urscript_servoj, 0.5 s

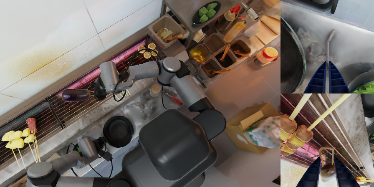R joints -86 -26 54 -83 110 -76 -75, 448 120 258, 23 37 -90, -84 54 0, 29. L joints 89 146 41 -126 -136 -32 -21, 202 302 14, 0 0 -100, -30 95 0, 5. Camera 140 24 1123, 18 -13 -98, -57 -82 0
servoj([-1.5070, -0.4498, 0.9426, -1.4416, 1.9228, -1.3257, -1.3097]) # right
rq_move(183) # right
servoj([1.5529, 2.5409, 0.7102, -2.2023, -2.3783, -0.5652, -0.3606]) # left
rq_move(242) # left

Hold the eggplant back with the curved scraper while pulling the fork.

servoj([-1.8912, -0.2801, 0.9765, -0.8962, 1.6551, -1.5154, -1.5160]) # right
rq_move(255) # right
servoj([1.5398, 2.5300, 0.7061, -2.2141, -2.3671, -0.5693, -0.3497]) # left
rq_move(255) # left
